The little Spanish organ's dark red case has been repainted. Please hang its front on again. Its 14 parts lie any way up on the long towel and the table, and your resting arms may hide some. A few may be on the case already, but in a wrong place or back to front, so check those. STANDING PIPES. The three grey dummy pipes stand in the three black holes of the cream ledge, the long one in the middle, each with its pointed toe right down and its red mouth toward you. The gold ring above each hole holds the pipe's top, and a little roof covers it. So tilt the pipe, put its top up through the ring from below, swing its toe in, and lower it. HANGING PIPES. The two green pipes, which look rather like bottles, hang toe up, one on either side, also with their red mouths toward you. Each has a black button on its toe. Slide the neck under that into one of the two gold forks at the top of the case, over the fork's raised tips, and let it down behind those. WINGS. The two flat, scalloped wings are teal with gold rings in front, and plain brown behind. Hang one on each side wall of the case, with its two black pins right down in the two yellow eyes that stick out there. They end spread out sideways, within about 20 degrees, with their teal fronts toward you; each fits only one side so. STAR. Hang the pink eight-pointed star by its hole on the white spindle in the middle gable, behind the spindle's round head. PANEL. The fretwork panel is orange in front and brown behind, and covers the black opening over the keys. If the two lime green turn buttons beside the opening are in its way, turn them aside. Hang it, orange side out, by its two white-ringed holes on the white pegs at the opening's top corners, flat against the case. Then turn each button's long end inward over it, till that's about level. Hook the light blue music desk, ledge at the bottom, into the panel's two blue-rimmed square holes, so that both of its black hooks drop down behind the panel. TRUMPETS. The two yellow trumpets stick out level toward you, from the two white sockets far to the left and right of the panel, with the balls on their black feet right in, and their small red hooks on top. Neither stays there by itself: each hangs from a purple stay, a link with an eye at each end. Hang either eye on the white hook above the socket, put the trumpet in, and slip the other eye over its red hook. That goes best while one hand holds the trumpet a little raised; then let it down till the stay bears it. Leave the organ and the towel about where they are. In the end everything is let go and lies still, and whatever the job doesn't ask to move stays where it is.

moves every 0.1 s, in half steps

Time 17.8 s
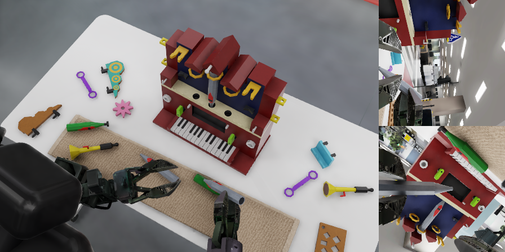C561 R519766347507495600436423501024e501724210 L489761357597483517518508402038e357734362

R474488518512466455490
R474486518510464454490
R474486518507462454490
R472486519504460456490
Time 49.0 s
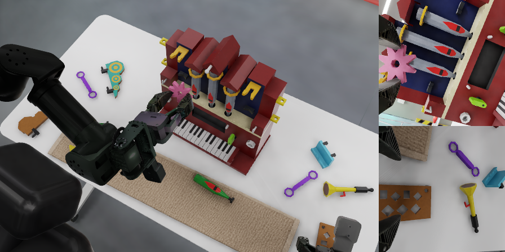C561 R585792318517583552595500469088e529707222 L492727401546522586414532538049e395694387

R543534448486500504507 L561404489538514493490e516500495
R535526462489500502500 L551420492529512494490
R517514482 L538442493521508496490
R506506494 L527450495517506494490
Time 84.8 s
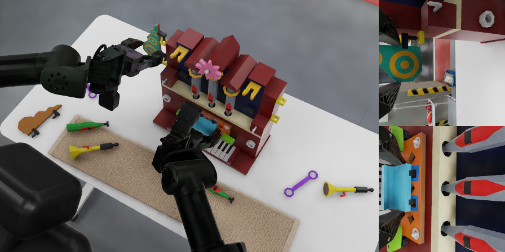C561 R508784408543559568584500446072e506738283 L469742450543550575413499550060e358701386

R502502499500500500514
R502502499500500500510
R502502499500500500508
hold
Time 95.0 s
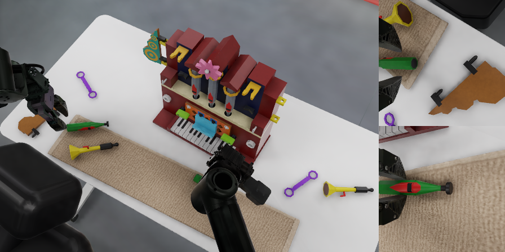C561 R507799363479597515443500418024e522730272 L400790413526596502488501599042e325686372

R504444502
R505420504502498496490e541456513
R512420516506484480490e550440524
R522430521508472463490
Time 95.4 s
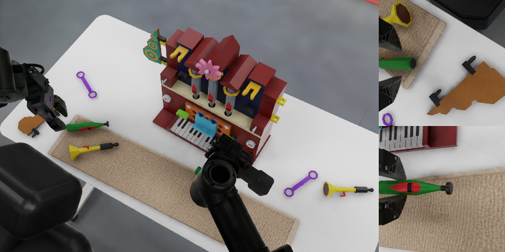C561 R509786364487598516449507414024e528722275 L399790412526597502488501599042e325686372

R521444523508468455490
R520452525510466454490
R519456524508464455490e530440531
R521456523507464454490e530434531
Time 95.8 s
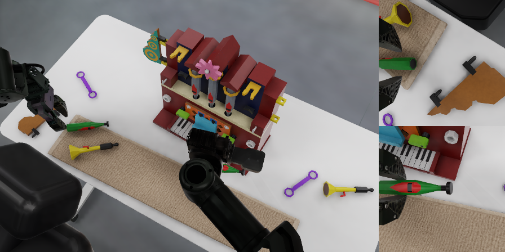C561 R512777369510597520472522407024e533714280 L399790412526597502488501599042e325686372

R526450524510464452490
R521454523509464453490
R520456521507466454490e516446523
R519456524508466455490e516442523
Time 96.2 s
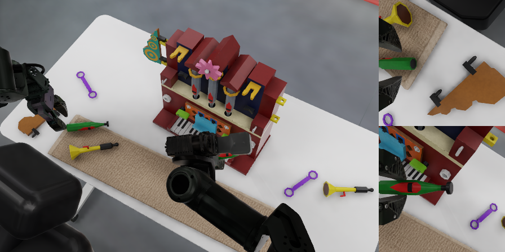C561 R517768373535588532505533406024e537704285 L399790412526597502488501599042e325686372

R523450526509464453490
R523454523509464453490
R521456520507466454490
R521458520508468455490
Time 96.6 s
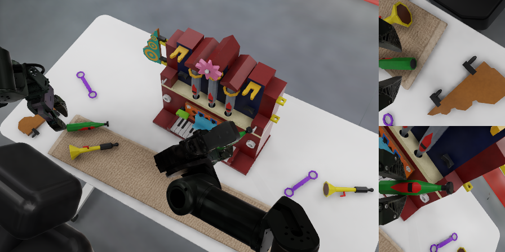C561 R521757380553567551544530415024e539696286 L399790412526597502488501599042e325686372

R522456521508466455490
R521456520507466454490e514460492
R522454521507468454490e513462487
R521454523507466454490
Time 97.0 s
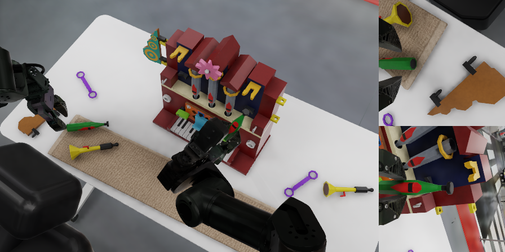C561 R524747385556545569571516432024e542690283 L399790412526597502488501599042e325686372

R522462517507472461490
R522470513505478466490
R518476510504484476490
R516482507503488482490
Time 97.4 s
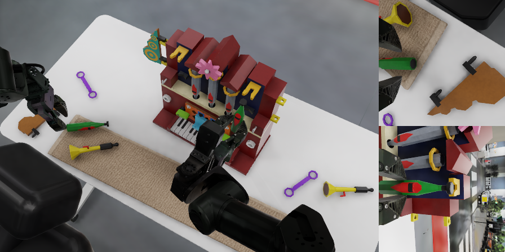C561 R527741388553531579583502444024e544686279 L399790412526597502488501599042e325686372

R509490504501494490490
R505498501
hold
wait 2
R508500514
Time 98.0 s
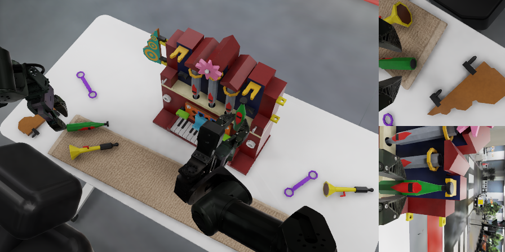C561 R528741388552529580584500446024e544685279 L399790412526597502488501599042e325686372

R516502526501498502490
R517498527
R517496525
R515494524
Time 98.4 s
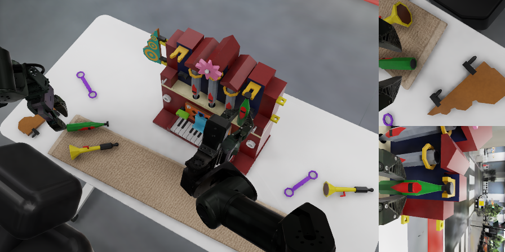C561 R531742393551530581584500446024e544685280 L399790412526597502488501599042e325686372

R516494526
R516494526
R516496523
R511504514
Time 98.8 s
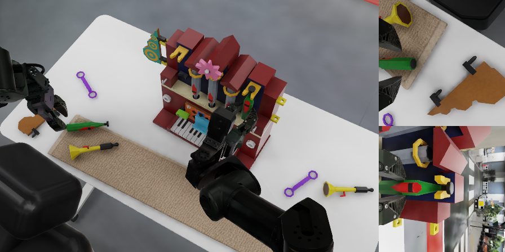C561 R533741397551530581584501446024e543685282 L399790412526597502488501599042e325686372

R506512506
R501510502
R500506500
Re500508493
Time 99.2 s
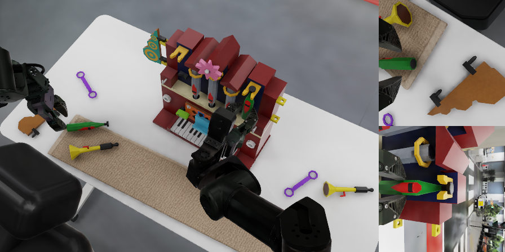C561 R534743398551529581584500446024e543686283 L399790412526597502488501599042e325686372

Re500508493
hold
hold
hold
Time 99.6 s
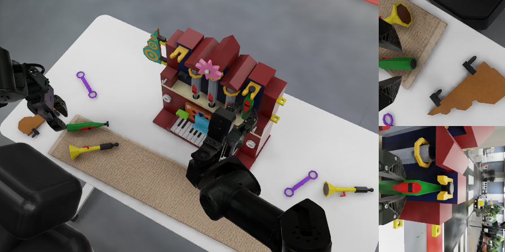C561 R534743398551529581584501446024e543687282 L399790412526597502488501599042e325686372

R502500499499500498514
R502500499499500498511
R502500499500500500508
hold
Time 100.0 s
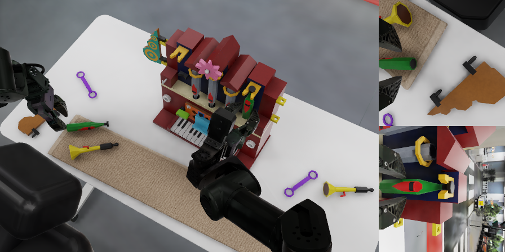C561 R534743398551529581584500446032e543687282 L399790412526597502488501599042e325686372

hold
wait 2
R489494486 L509518499
R480488470 L517534501499502498500
R473486460 L516544495
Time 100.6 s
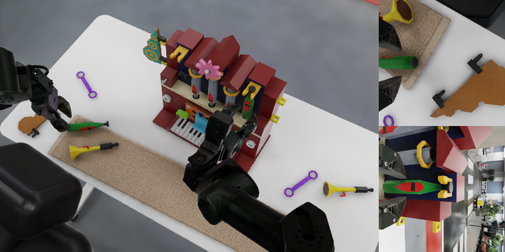C561 R532741394552529581584500446033e544686280 L402794413527596502489501599042e327688374

R471488457 L507546496
R482494474 L504534495
R492500491 L501524495
L501512497498500501470
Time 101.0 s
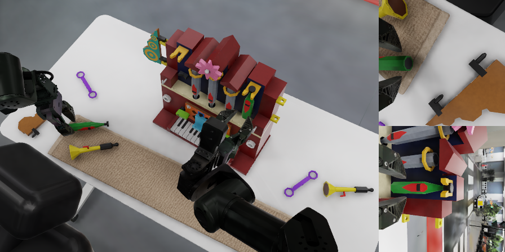C561 R529740390551529581584501446033e544686278 L403799413527596501489502599039e329690375

L499506498499500503470
L497502499501500502477
L499502498500500500489
L499502498500500500489
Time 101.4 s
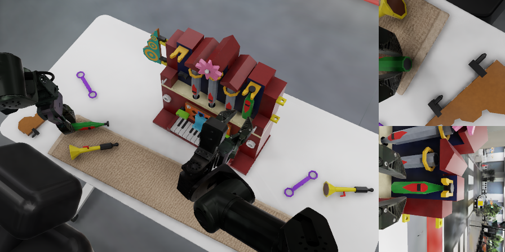C561 R529740390551529581584500446033e544686278 L403800413526596501489502599024e330691375

L499502498500500500489
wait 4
R485502495504500502500 L499488498
R469502488509502506500 L500476500
R442508481513500511500 L507444503
R428508478519500512500 L514416503501502495490
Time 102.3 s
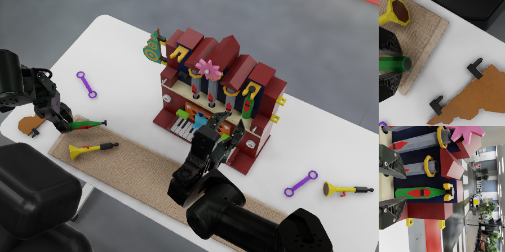C561 R522739387552524582583508445033e542691279 L403793411526597500489503599024e328689374

R404514469524502516500 L546412491500510481490
R388516463529502520500e461608512 L571424478498516473490
R381518462530500522500e439660462 L592436463495522465490
R391522459528504523500 L602440459495524461490
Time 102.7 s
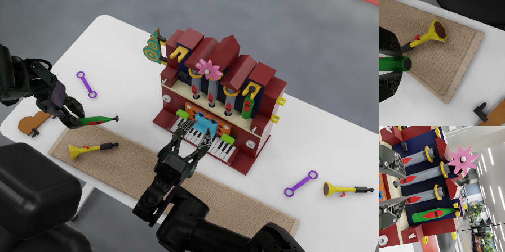C561 R500738381550510586581529450033e533713279 L418779405545589493503507600024e325685372

R395526454526506524506 L601444455493524462490
R389526455526506524506 L600446453493524462490
R404522462522506521505 L602446452492524460490
R420520469520504518500 L599448451492524460490
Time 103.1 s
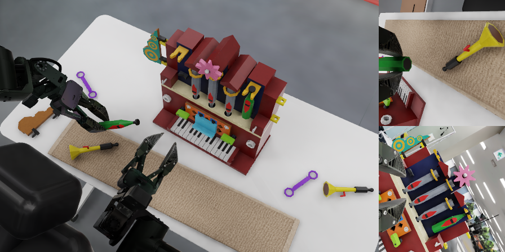C561 R480740373551500586575550456038e514737270 L439768395565573479523508597024e327687373

R444514478514502512500 L599448454493524462490
R457512484510502508500e432542462 L600448453492524463490
R480504494506502506500e448532457 L600448453491524461490
R497512495 L600448453492524460490e552554520
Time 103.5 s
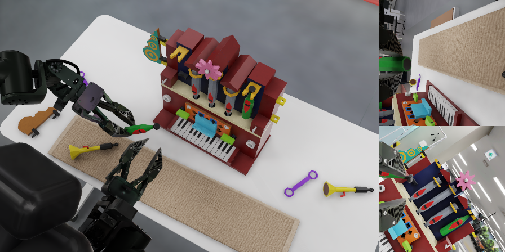C561 R472742370552497586572556459038e503744264 L459757385577551462542504591024e334693377

R506504499 L587456461494520466490e552554515
Re478510471 L575460466494518471490
Re470514462 L555472478496512479490
R502506496 L542480484498508485490
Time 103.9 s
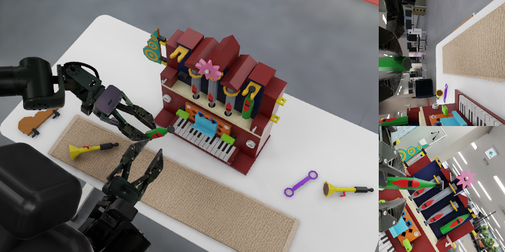C561 R473742370552497585571556458038e500745260 L473750379581535452552499586024e343701380

L520490495500504493490
Re488504484 L509494499
Re487506482 L502496503
L501496502
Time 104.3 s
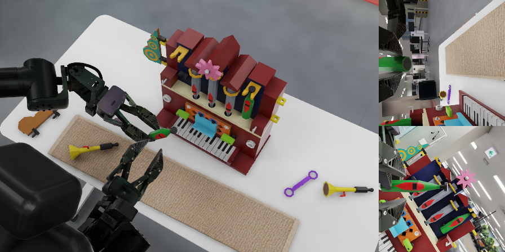C561 R473742370552497585571556458038e499746259 L474749378581533451553498585024e344703380

L501496502
L501496502
hold
hold
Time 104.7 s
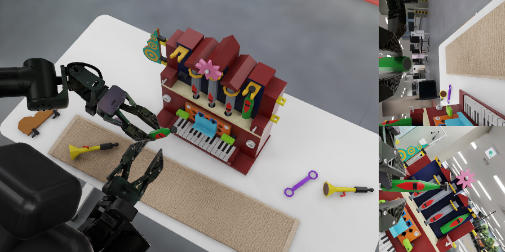C561 R473742370552497585571556458038e498746258 L474749378581533451553497585024e344702380

hold
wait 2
R505498516
R510498531501498502500
R519498540e487504498
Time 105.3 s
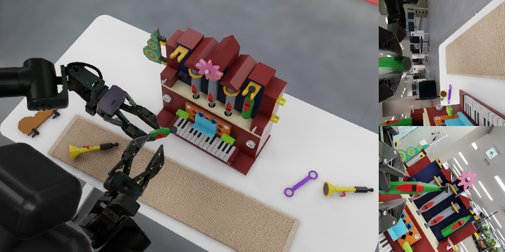C561 R474741374551497586572557460038e498746260 L474749378581533451553497585024e344702380

R525498537e482506494
R522506521
R513504513
R504502507500500500474
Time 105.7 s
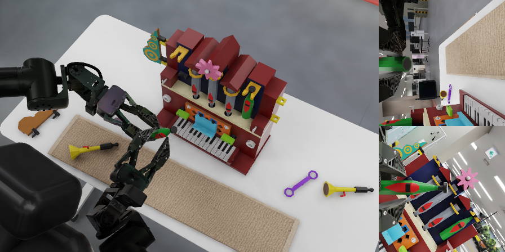C561 R477741378551497586571557459036e496747259 L474749378581533451553497585024e344702380

R502502503500500500474
R503502501500500500479
R501502502500500500489
R501502502499500498489
R503502501499500498489
hold
Re494502494
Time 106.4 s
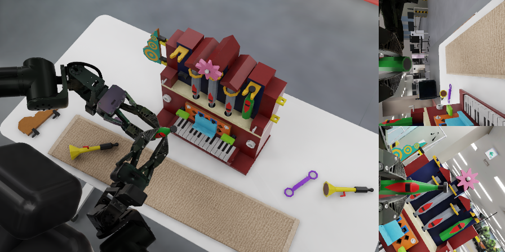C561 R477741379551497586572557460024e496747260 L474749378581533451552497585024e344702380

Re494502494
hold
hold
hold
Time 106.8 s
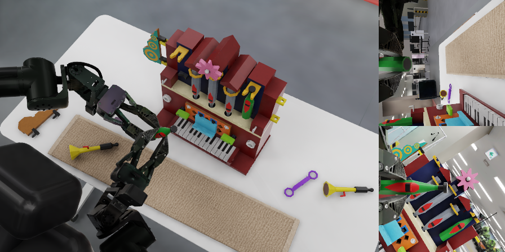C561 R477741379551497586572557460024e496747259 L474749378581533451552497585024e344702380

L500500500498502501514
L500500500498502501513
L500500500499500498510
R496498500
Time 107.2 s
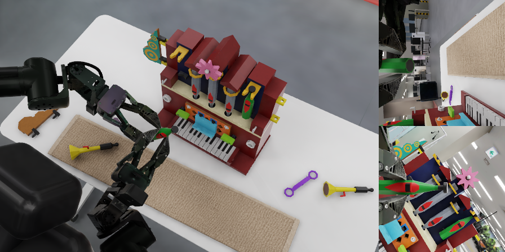C561 R477742378552497586571557459024e495747259 L474748378580532450554497584034e345703380

R496498500 L499504503
R497498502 L499504503
hold
L486496511
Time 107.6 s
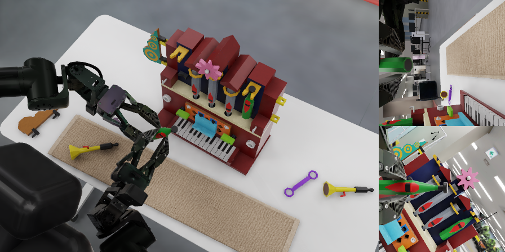C561 R477742379551497586571557459024e495747259 L474749378580532450553498585035e344702380

L471488518
R501498518496500493490 L463492525500496504500
R505496535490500487490 L462496523500492507500
R513488560486502481490e496500535 L451498527499490510500
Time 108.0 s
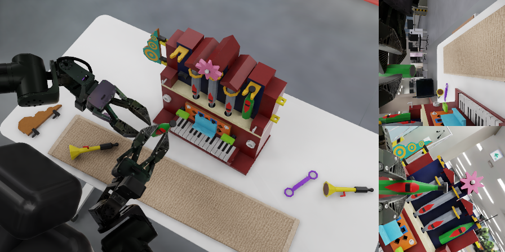C561 R477742384551499586575549456024e496747263 L466748382581535453550501586035e338699378

R516482577482504474490e492500549 L437500536497488511500
R521478600475504466490 L417520544496476524505
R523476619471504459490 L403542548494464536505
R524468612475504463490 L396548545493460542506
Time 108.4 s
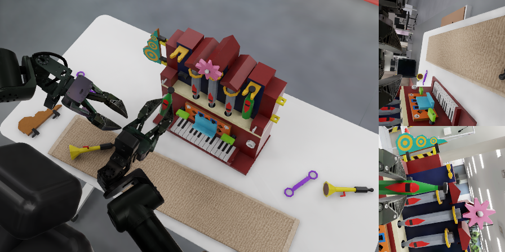C561 R480741401552503585583522448024e496745275 L451754391581548465534511593038e328692374

R520472598479504469490 L397550542493460542500
R515480571485502476490 L398548543493462542505
R512482551490502483490 L398548543493462542500
R507492526495502491490 L398546548494462541506
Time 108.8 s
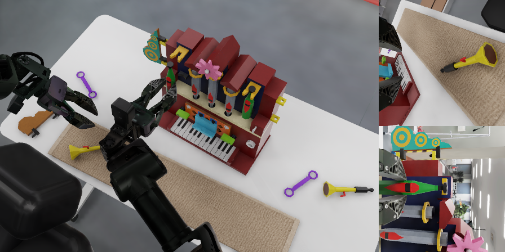C561 R482738417554504584584500446024e495740290 L426767401567573486495523597043e320684368

R503492510 L398546548494462541500
L399546550493460539506
L400546551493460539500
L398548552493460542505
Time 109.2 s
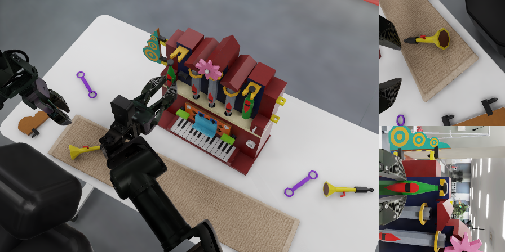C561 R483738417555504584584499445024e495740291 L404778410544590498461521589049e320683368

L402546550493460542500
L403546552493460539505
L402548550493460539500
L414542543493466535505
